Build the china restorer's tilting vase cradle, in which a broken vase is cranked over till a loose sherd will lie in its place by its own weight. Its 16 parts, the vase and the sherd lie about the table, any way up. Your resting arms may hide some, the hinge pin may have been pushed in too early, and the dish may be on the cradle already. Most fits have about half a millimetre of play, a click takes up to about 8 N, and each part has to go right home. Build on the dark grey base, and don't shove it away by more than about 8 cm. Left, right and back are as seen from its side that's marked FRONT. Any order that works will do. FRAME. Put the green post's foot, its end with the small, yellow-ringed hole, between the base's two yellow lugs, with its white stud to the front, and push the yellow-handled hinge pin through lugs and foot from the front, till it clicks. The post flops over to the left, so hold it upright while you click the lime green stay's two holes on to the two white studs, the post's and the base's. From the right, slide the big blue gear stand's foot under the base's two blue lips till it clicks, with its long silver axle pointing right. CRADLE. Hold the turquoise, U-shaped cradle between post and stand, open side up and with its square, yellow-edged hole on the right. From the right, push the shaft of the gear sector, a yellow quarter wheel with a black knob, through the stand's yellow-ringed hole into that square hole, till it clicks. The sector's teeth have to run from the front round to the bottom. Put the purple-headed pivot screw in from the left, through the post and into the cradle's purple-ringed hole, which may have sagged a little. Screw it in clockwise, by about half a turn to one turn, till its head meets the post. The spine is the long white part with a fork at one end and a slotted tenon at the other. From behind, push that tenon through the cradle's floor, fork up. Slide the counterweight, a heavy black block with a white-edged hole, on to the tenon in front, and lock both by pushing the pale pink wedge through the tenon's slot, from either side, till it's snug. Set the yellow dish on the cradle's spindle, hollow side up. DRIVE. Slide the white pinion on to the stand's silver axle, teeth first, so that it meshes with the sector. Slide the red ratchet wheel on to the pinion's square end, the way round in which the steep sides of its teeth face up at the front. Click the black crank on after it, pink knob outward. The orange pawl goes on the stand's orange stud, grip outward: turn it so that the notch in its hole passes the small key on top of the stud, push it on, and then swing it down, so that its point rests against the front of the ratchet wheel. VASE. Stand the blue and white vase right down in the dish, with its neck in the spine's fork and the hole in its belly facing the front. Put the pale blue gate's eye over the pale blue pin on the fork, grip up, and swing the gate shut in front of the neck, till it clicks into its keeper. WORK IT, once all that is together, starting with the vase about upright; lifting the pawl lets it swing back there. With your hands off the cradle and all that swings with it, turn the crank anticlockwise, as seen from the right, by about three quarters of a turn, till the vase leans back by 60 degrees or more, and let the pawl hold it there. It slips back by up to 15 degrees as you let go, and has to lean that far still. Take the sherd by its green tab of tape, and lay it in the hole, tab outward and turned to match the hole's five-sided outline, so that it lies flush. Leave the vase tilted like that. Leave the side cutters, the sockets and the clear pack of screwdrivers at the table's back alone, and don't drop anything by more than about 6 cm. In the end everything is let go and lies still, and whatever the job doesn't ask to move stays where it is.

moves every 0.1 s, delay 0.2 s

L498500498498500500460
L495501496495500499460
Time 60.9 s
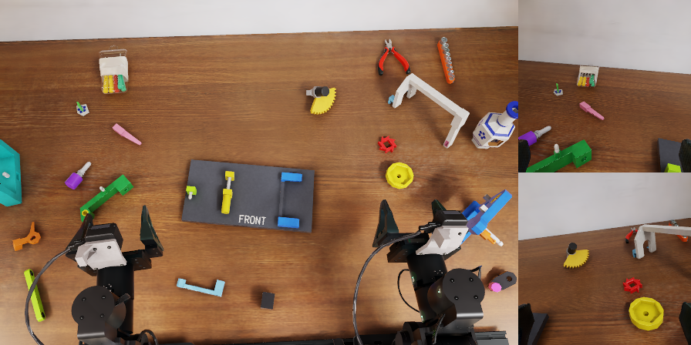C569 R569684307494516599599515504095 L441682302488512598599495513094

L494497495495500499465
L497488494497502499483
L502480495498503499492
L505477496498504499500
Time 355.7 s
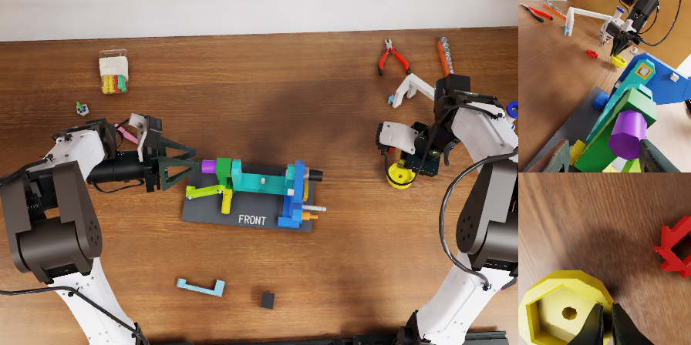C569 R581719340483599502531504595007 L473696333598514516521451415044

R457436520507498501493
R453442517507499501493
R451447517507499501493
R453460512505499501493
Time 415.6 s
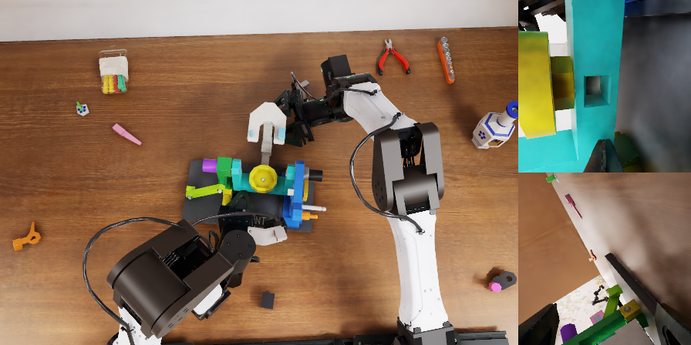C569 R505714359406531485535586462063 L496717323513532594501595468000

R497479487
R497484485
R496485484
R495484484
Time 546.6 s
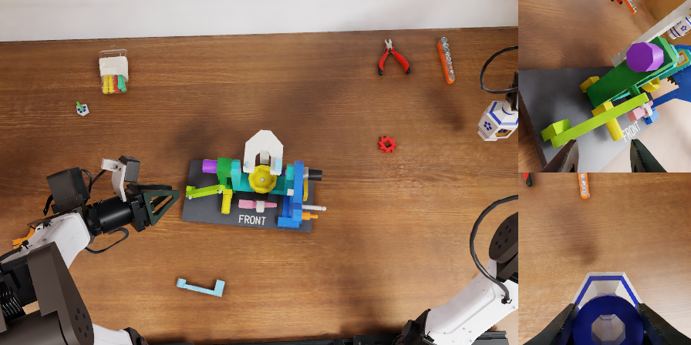C569 R622674357509588547600493494038 L461704319583533545554432450034

R452426496514504498490
R465434498514504498490
R471439496514505500490
R474445493513505501490
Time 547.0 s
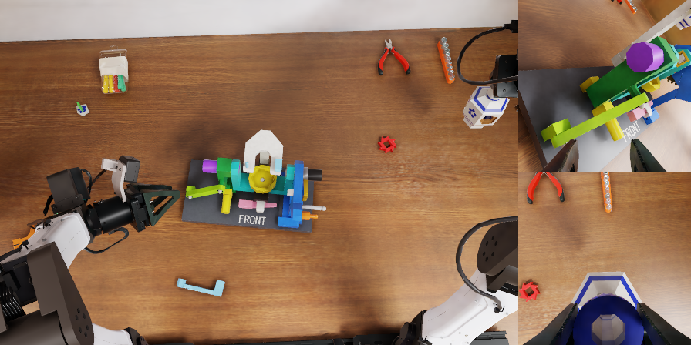C569 R608663358509586550600492495038 L461704319583533545554432450034

R469447491512506503490
R474449493512504502490
R473446492513504503490
R471446490514505504490
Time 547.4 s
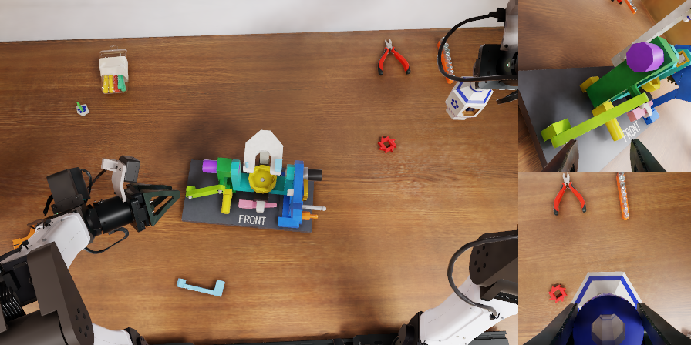C569 R598657358508585552600496492038 L461704319583533545554432450034

R464445488514505505490
R472449489513504504490
R473451486512504505490
R472452485512505506490
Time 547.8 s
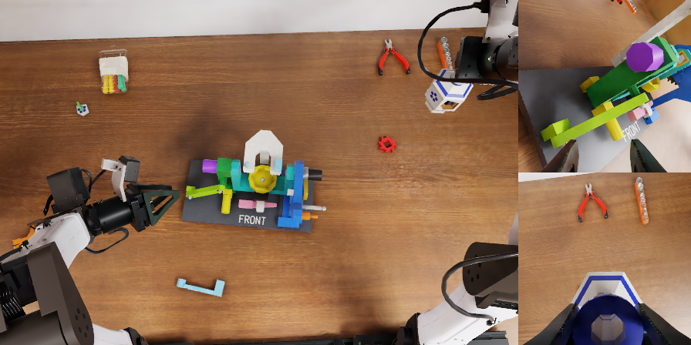C569 R587651357504583555600501490038 L461704319583533545554432450034

R464450483512505508490
R473452486513504506490
R475451484513505507490
R473452481512505508490
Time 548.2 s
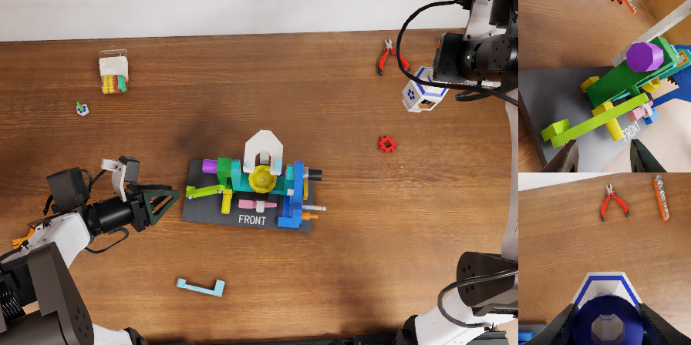C569 R576647354500582557599508488038 L461704319583533545554432450034

R465452479511505510490
R475455482511504508490
R476455480511505509490
R475457477510505511490
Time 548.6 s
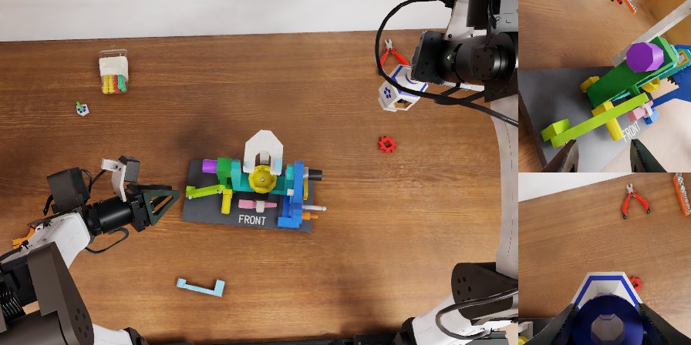C569 R565642351495581558598515487038 L461704319583533545554432450034

R467456473510505512490
R477458478510505510490
R478459476509505510490
R477461474508506511490
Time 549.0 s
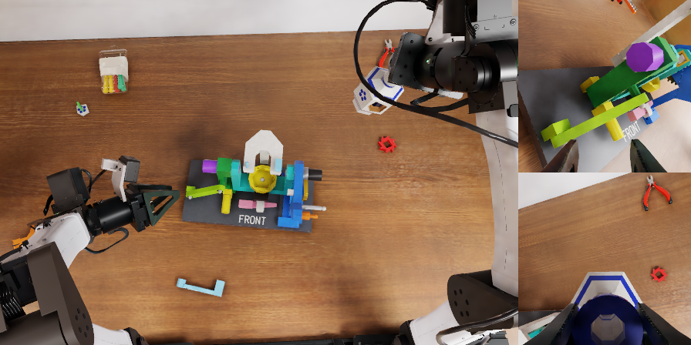C569 R555639347490580559596523485038 L461704319583533545554432450034

R470462470508505512490
R480463475509505511490
R482465473507505510490
R481471470505506510490
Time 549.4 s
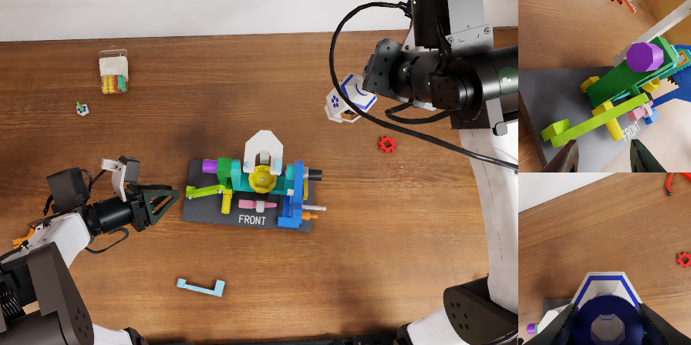C569 R544636341484579559593531483038 L461704319583533545554432450034

R472474468503505511490
R483473475505505510490
R486478474503506508490
R484482472502506507490
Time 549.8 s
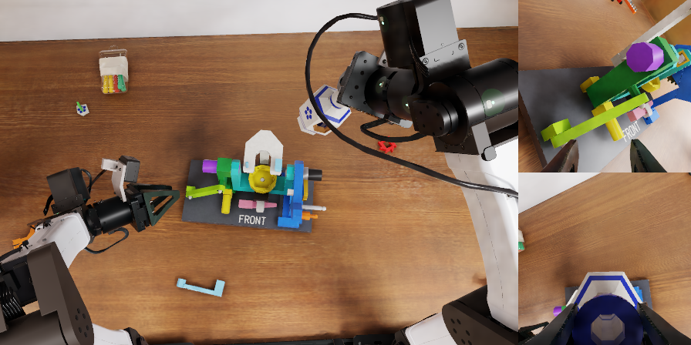C569 R534634334479580557591537481038 L461704319583533545554432450034

R477486467501505507490
R487484475502505506490
R491492476501506503490
R490499476501506500490
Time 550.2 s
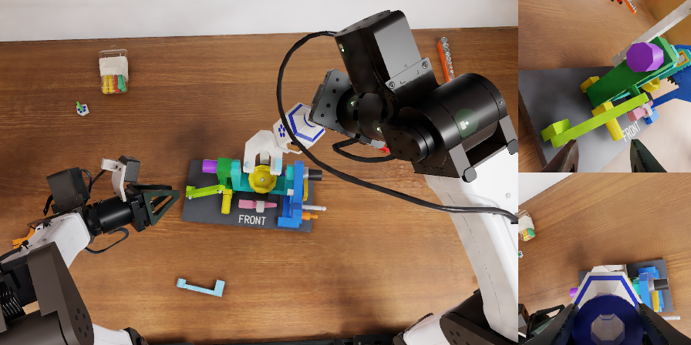C569 R524635326476581554589540479038 L461704319583533545554432450034

R484505473500505499490
R492499480501505500490
R496502484502505498490
R496508484502505494490
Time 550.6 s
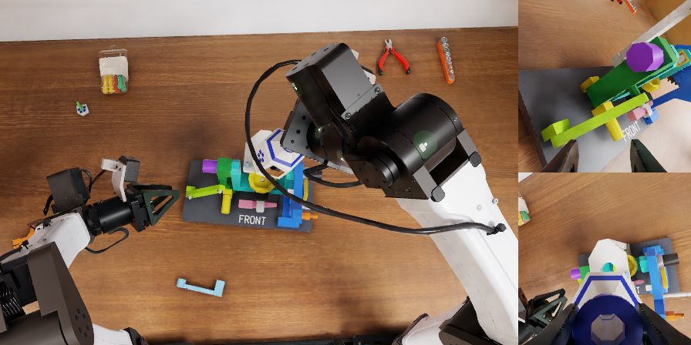C569 R516640318478584549590537476038 L461704319583533545554432450034

R495509485502504494490
R494511486503503492490
R494518488504502489490
R493520488504502488490
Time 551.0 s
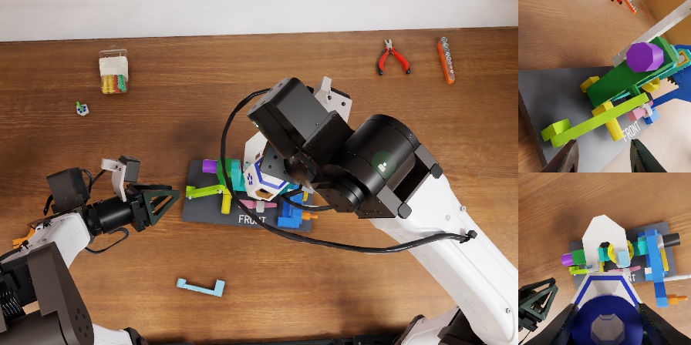C569 R512646312484587547592530475038 L461704319583533545554432450034

R492524491505501487490
R492525494506501487490
R490527495507500486490
R494514499507501491490
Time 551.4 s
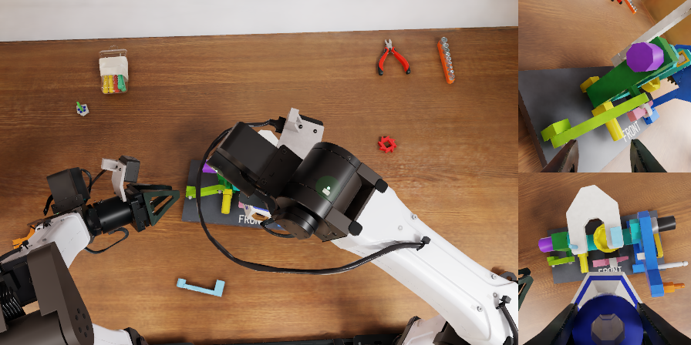C569 R507656306495589546596516478038 L461704319583533545554432450034

R497511511507501493490
R500508520507502496490
R500510523506502495490
R502511521505501494490
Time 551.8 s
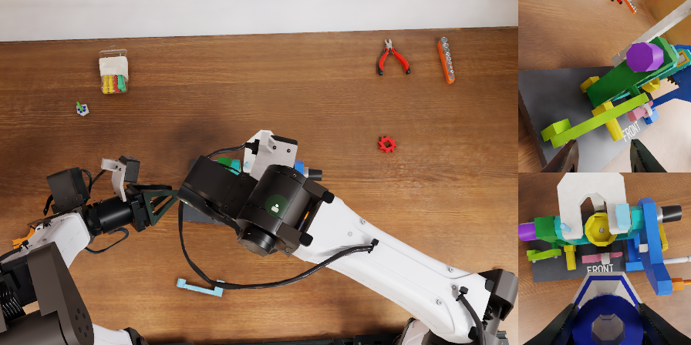C569 R503665304504588547598507480038 L461704319583533545554432450034

R504504518505501495490
R506499517505500497490
R506497517505500498490
R506497517504501498490
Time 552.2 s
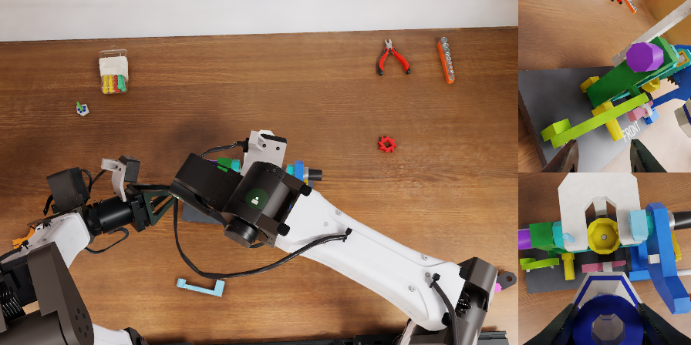C569 R502671308507588548598503480038 L461704319583533545554432450034

R506498516504501497490
R504498516504500498490
R504497516504500498490
R505497515504500498490
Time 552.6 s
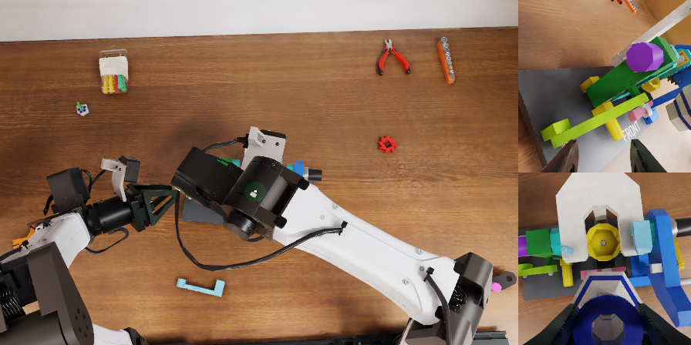C569 R502673310508587548598502480038 L461704319583533545554432450034

R505496513504501498490
R505494511504501499490
R506493509504501499490
R506492509504501499490
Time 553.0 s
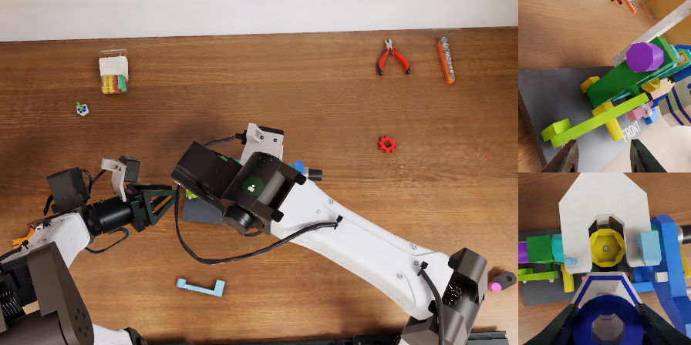C569 R502675312509587548598501480038 L461704319583533545554432450034

R506492509504501499490
R505492509504501499490
R504492507504501499490
R502493505503500500490
R500493503
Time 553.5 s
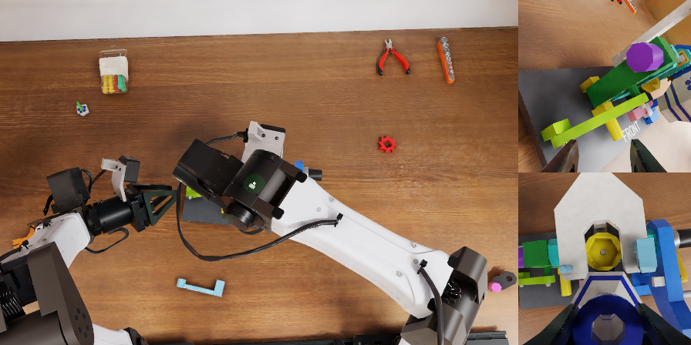C569 R503674313510587549598500480038 L461704319583533545554432450034

R500494502
R499494501
R499495501
R499495501
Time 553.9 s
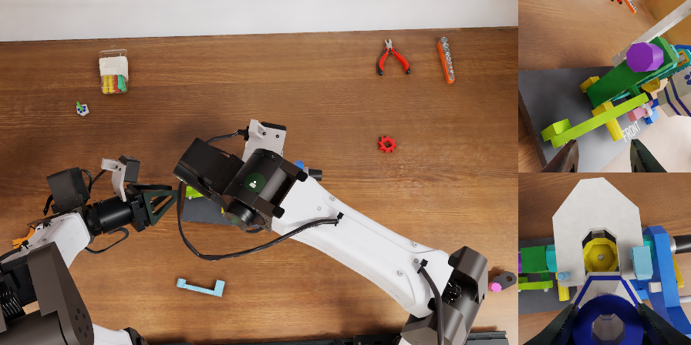C569 R503674314511586550598499480038 L461704319583533545554432450034

R499495501
R499495500
R499496500
R499497500
R499498499
R500498499
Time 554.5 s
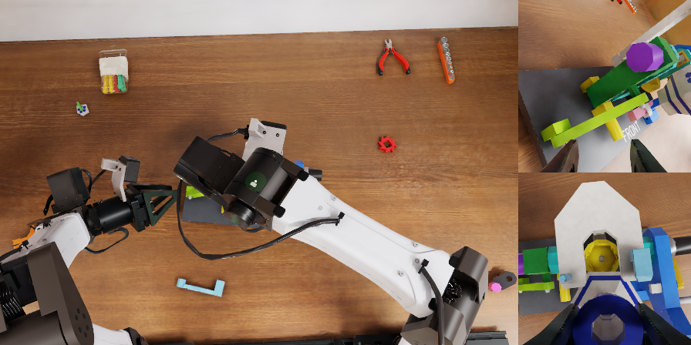C569 R503673315510586550598500480038 L461704319583533545554432450034

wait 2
R500498501
R501498503
R501498504
R501499505
R500499505
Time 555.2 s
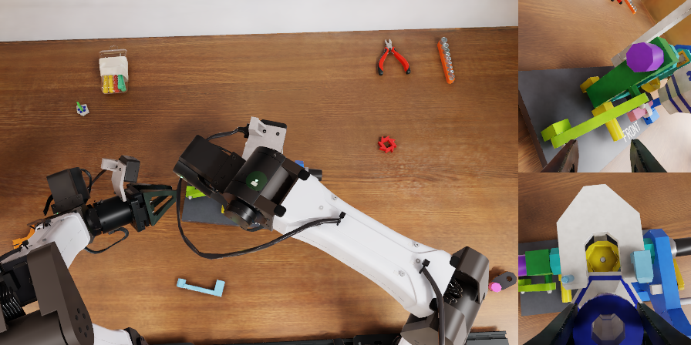C569 R503673315510586551598500480038 L461704319583533545554432450034

R499500505
R499501504
R499502504
R499503505
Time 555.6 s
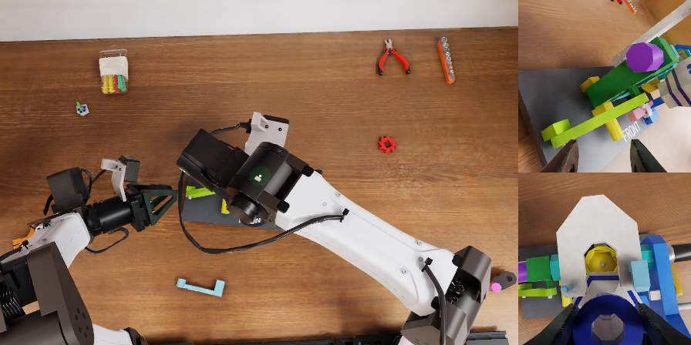C569 R504672317510585551598501479038 L461704319583533545554432450034

R499503505
R498505504
R497506502
R497506501
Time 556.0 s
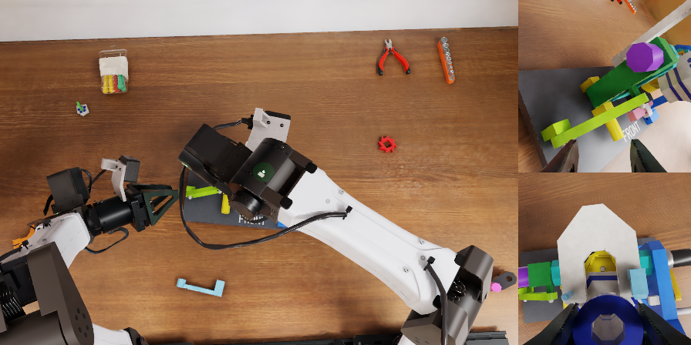C569 R504671318510585552598502479038 L461704319583533545554432450034

R497507501
R497507501
R498507501
R498507500
R499506500
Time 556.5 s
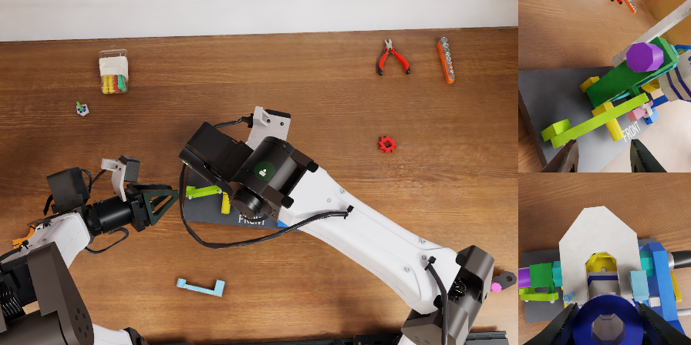C569 R504671318509585552598502480038 L461704319583533545554432450034

R499504500
R499502500
hold
hold
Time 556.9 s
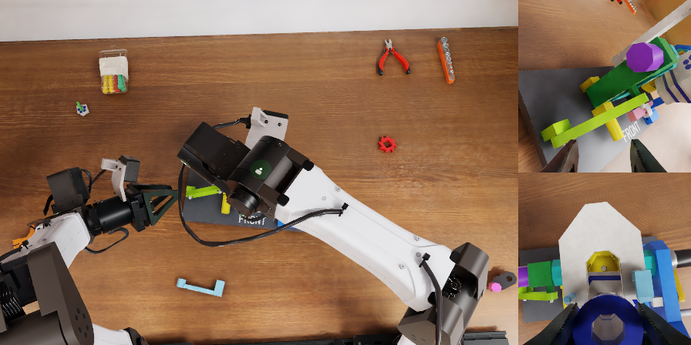C569 R503672318510586551598501480038 L461704319583533545554432450034

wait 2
R501500500
R502500499
R502501499
R502501499
R502501499
R502501499
R502501499
R502501499
R502501499
R503501499
R502501499
R502501499
R502500499
R502500499
hold
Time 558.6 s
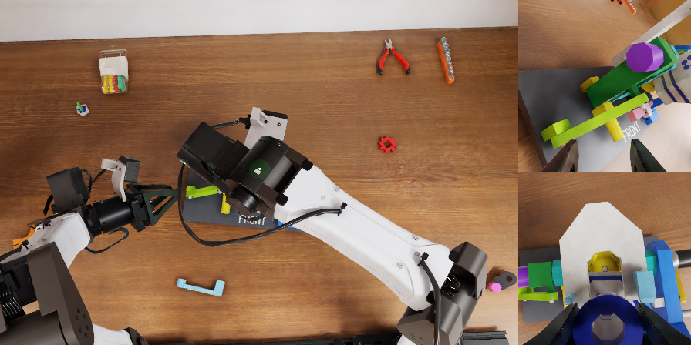C569 R503673319510586551598501480038 L461704319583533545554432450034

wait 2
R502498501
R502498503
R501498503
R500498502
R499498501
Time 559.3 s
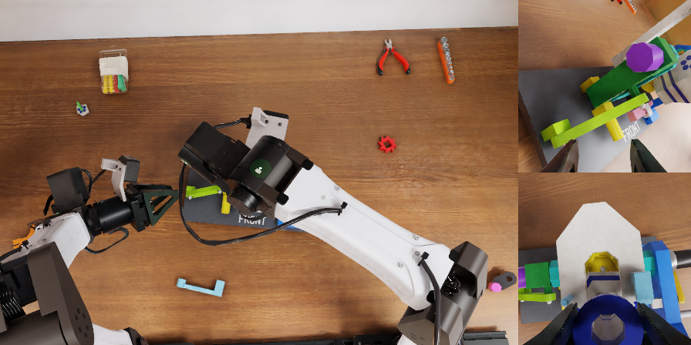C569 R504673319510586550598500480038 L461704319583533545554432450034

R499498501
R499498501
R499498500
R499498500
R499498501
R499498501
R499498500
R499498501
R499498500
R499498500
R498497499
R496497498
R496497498
R498498499
R499500499
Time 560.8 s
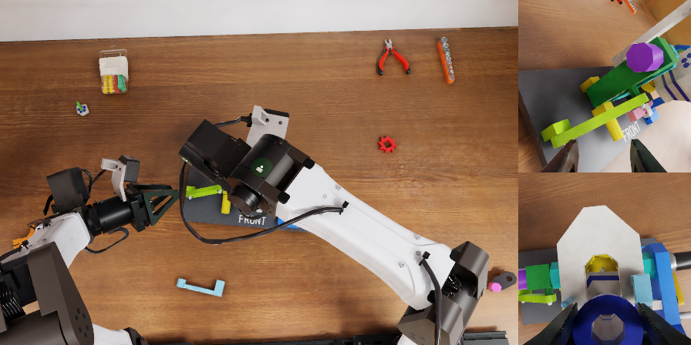C569 R504672319510586551598501480038 L461704319583533545554432450034

hold
R499501498
R499501499
R499501499
R498501499
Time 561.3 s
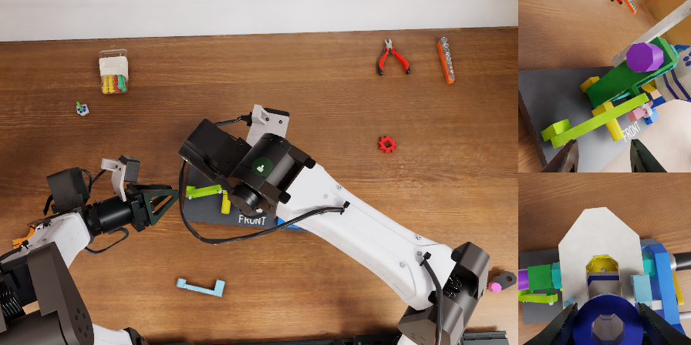C569 R504672319510586551598501480038 L461704319583533545554432450034

R498502499
R498502499
R498503499
R498503500
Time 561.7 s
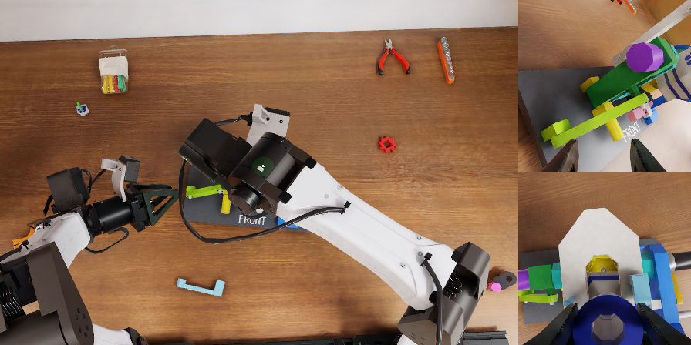C569 R504671319509586551598501479038 L461704319583533545554432450034

R499503500
R500504502
R500504504
R501504504
R501503504
R501503504
R501503503
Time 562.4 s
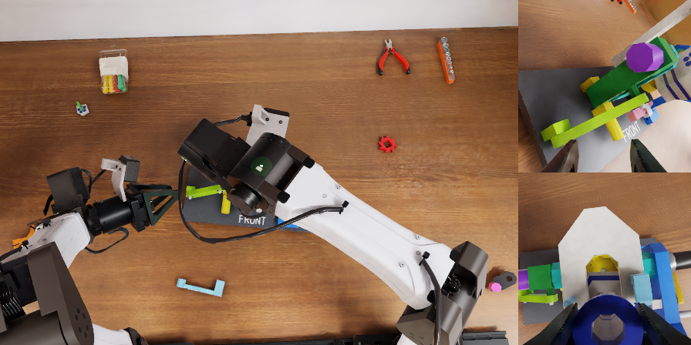C569 R504672319510586551598501479038 L461704319583533545554432450034

R501503503
R501503504
R501503503
R501503501
R501503501
R502502501
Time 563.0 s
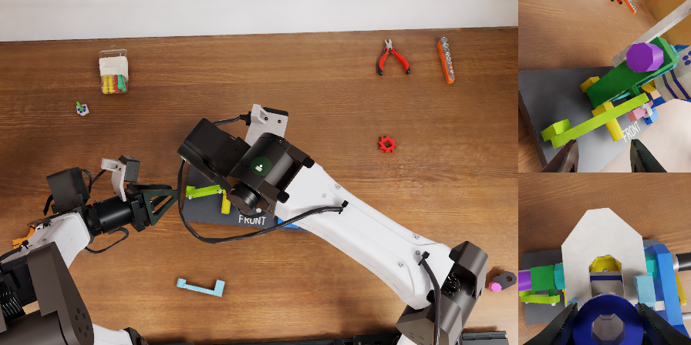C569 R503672319509586551598502480038 L461704319583533545554432450034

R502502500
R501502500
R501502499
R501502499
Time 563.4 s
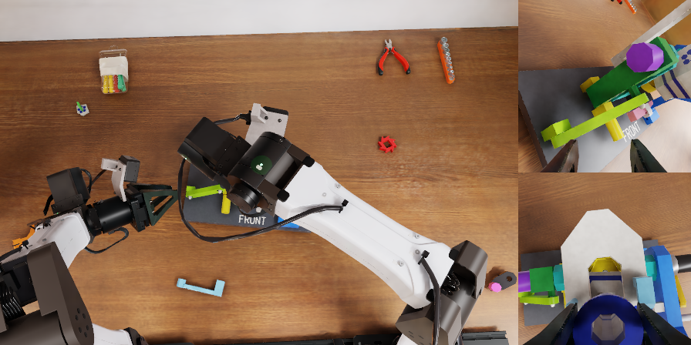C569 R503672320509586551598501480038 L461704319583533545554432450034

R501502499
R501502499
hold
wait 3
R500500502
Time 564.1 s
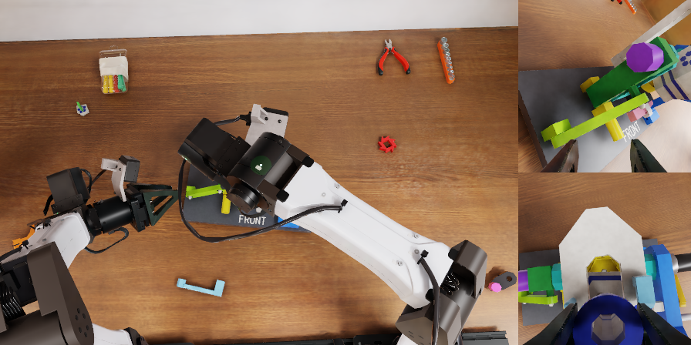C569 R503672320510586551598501480038 L461704319583533545554432450034

R500499503
R500499503
R499499502
R499499501
R499499501
R499499501
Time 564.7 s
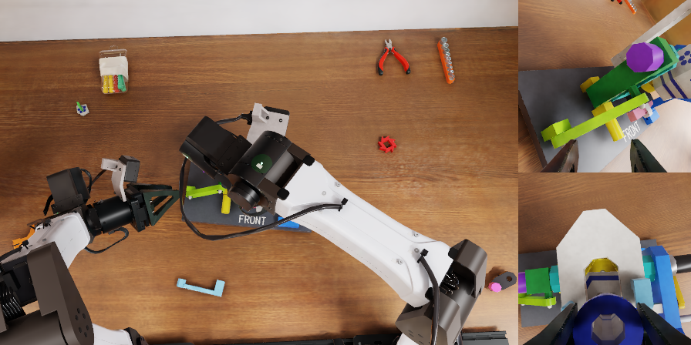C569 R504673320510586550598500480038 L461704319583533545554432450034

R499498501
R499499501
R499498501
R499498501
R499498501
R499498501
R499498501
R499498501
R499498502
R499498504
R500498503
R500498502
hold
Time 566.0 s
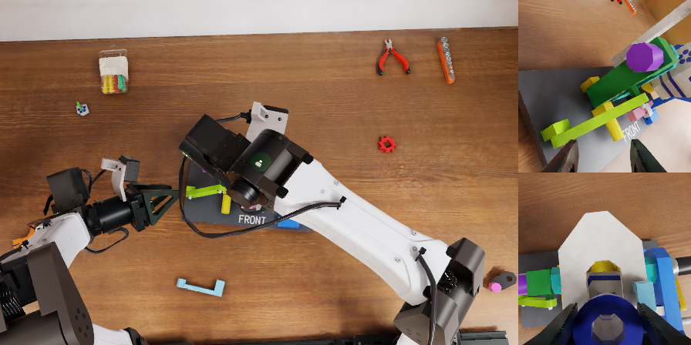C569 R504673321510586550598500480038 L461704319583533545554432450034

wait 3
R500499502
R500500504
R501500506
R501500507
R500500507
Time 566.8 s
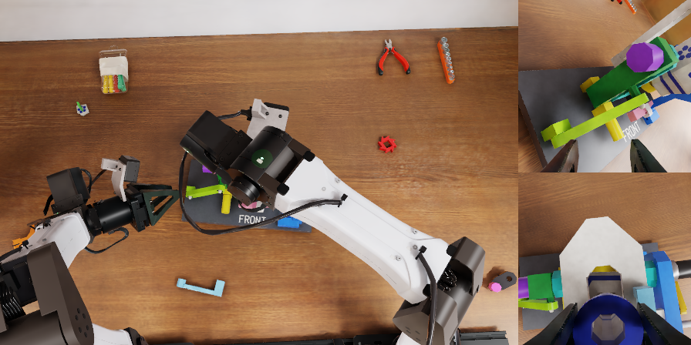C569 R504672322510586551598501480038 L461704319583533545554432450034

R500499507
R500500506
R500500506
R500500505
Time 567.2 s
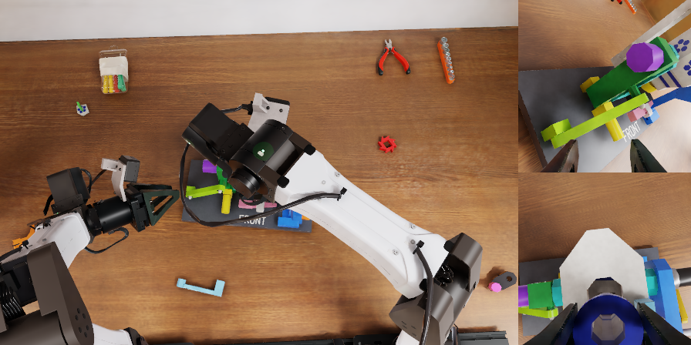C569 R504672324510586550598501479038 L461704319583533545554432450034

R500500505
R500500503
R499499502
hold
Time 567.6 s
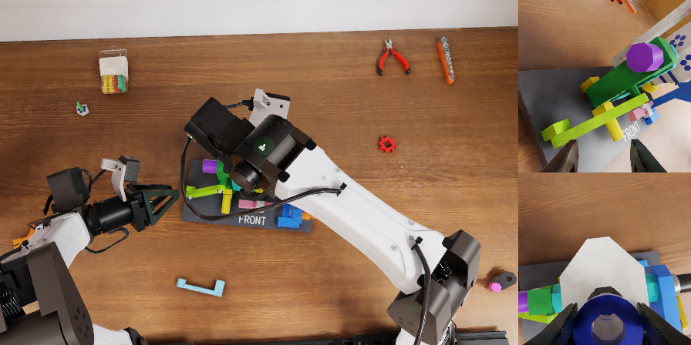C569 R504672326510586550598501480038 L461704319583533545554432450034

hold
hold
hold
R501501501500498500490
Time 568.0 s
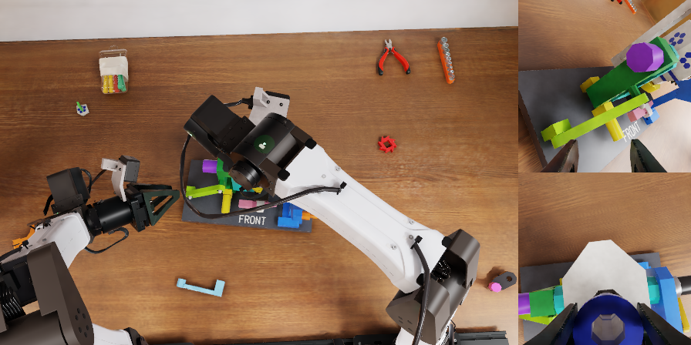C569 R504672327510586551598501480038 L461704319583533545554432450034

R501501503500497500490
R502502502
R503503499
R503503498
R503503498
